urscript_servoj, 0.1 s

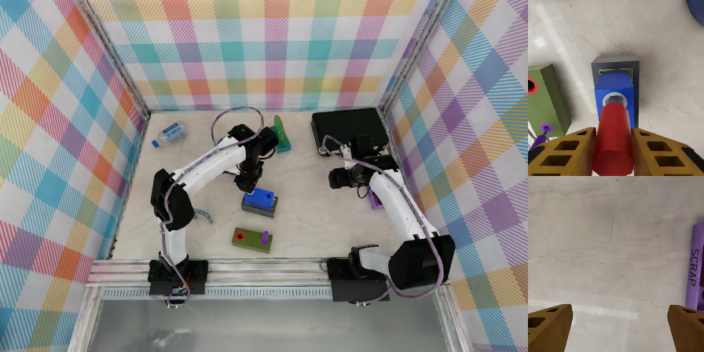R joints 8 70 60 -58 0 0, 269 -271 169, 37 4 -93, 13 -99 1, 69. L joints -46 110 105 -86 -2 -115, 254 57 172, 0 4 -100, 93 -36 -2, 25. Camera -172 1 967, 50 1 -87, -1 -100 -1
servoj([0.1333, 1.2142, 1.0400, -1.0134, 0.0046, -0.0004]) # right
rq_move(66) # right
servoj([-0.7962, 1.9180, 1.8272, -1.5005, -0.0354, -2.0025]) # left
rq_move(188) # left

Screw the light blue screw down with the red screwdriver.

rq_move(64) # right
servoj([-0.7963, 1.8900, 1.7574, -1.4368, -0.0357, -1.9943]) # left
rq_move(255) # left
